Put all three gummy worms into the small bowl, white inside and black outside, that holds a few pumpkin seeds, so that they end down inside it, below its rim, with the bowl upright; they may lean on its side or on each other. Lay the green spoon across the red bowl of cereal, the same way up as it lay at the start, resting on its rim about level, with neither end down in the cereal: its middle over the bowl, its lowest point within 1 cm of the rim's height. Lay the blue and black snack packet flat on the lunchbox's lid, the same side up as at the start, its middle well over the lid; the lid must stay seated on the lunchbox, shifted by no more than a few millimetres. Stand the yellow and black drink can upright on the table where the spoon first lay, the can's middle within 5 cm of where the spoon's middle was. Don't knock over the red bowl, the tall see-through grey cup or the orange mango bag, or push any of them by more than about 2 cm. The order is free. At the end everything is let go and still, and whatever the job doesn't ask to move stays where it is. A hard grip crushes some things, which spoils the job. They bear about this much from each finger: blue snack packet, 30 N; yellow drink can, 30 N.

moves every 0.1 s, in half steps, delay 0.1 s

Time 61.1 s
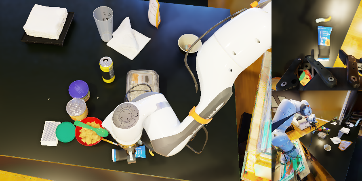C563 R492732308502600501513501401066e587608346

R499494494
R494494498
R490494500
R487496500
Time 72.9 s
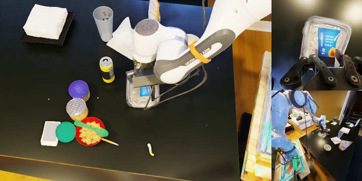C563 R505727375500600499402500481049e599592362

R500534503503508500500
R500532503503508500500
R498530503503508500500
R499528504503506500500
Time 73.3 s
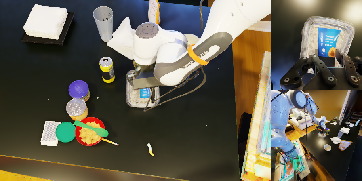C563 R505731375500600499402500482049e598594362

R499522504503506500500
R498516503503506500500
R498512503503506500500
R498510503503506500500
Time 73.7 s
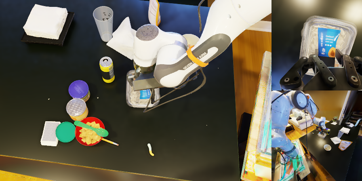C563 R505733375500600498402500483049e597595362

R498508503503506500500
R499508504503506500500
R499508504
R498508503
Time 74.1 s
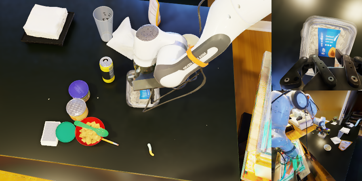C563 R505733375500600499401500484049e597595362

R499504502
hold
hold
R498498503
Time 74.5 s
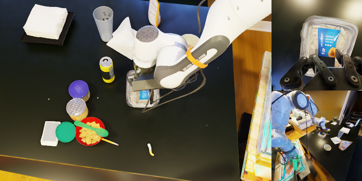C563 R505734375500600499401500486049e596595362

R498498503
R498498503
hold
hold
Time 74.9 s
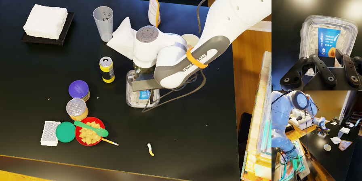C563 R505734375500600500401500485049e596595362

hold
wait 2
R500502500498500499515
R500500500498500499515
R501482498498500499512
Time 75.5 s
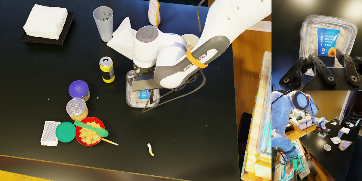C563 R504734375500600500401500485056e596595362

R502464497
R507450478
R512438459
R519446429500502497500
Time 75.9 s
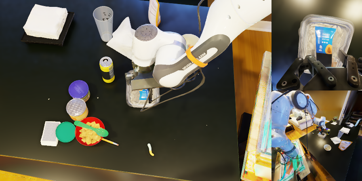C563 R503731375499600500401499485064e597595361

R525460406
R532476413
R537492412
R538502415
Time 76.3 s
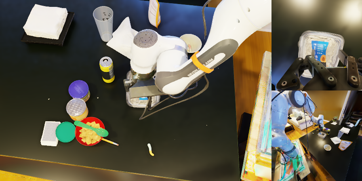C563 R503726363499600500401499486064e599592357

R536508411
R531504433
R527506430499502502500
R526512427
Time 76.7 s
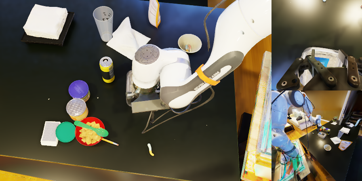C563 R505728351501600500401501486064e599592353

R526516417
R524514433
R522518429
R519524426499502502500
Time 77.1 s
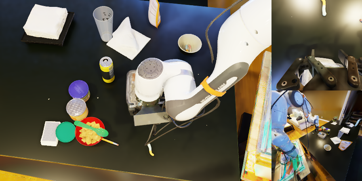C563 R507730340501600500401501487064e599592349

R518530418
R516526434
R515530431
R512534429500502503500
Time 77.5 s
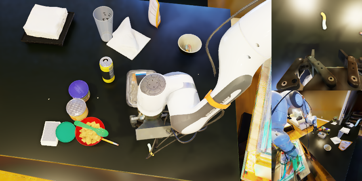C563 R509734330502600500401501487064e598593345

R512538419
R509530436
R506536439
R501536450
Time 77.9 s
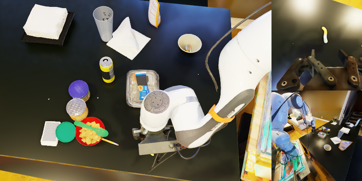C563 R512739319501600500401501488064e596596341

R500538454499502502500
R497530468
R497532478
R494532488
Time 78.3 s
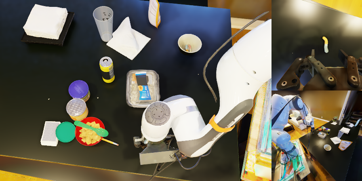C563 R513743313502600500401502489064e594599338

R495532494
R495530494
R496528495
R496518495
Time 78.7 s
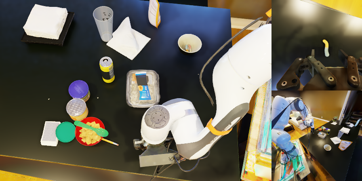C563 R513748312502600500401502489064e592601337

R495516496
R495516496
R495518496
R495518496
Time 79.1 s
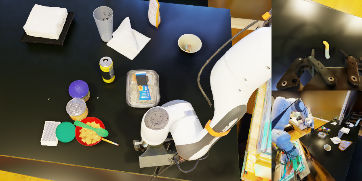C563 R512750312502600500401502489064e591603337

R495512496
R495508496
R497504498
R497502498
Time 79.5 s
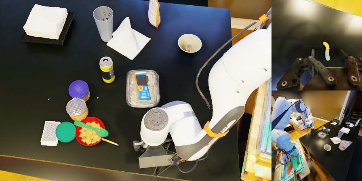C563 R512752312502600500401502489064e590604337

hold
hold
hold
hold
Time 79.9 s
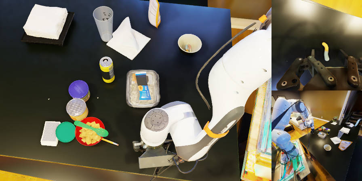C563 R512752312501600500401501489064e590604336

hold
hold
hold
R502498501500500500460
R503498500500500500460
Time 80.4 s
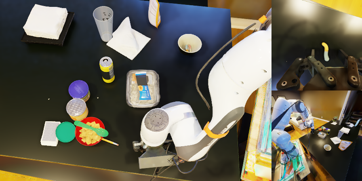C563 R512752312501600500401501489062e590604336

R503498500500500500460
R503498500500500500460
R503498500500500500460
R503498500500500500468
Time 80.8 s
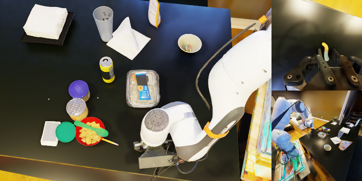C563 R512752312501600500401501489028e590604336

R503498500500500500477
R502498501500500500486
R503476502500500500488
R502454504500500500488
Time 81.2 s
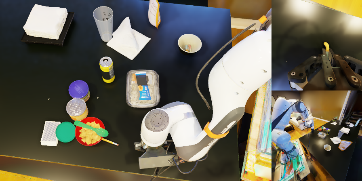C563 R512752312501600500401500489012e590604336

R508424516500500500489
R515402527
R531396552
R544396574
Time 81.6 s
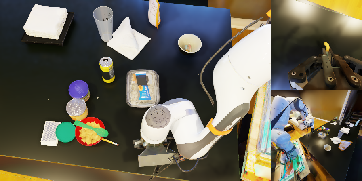C563 R510745313498600500401498489011e593600338

R553416589
R558434595499496494490
R561448595498496493490
R550464569498496493490
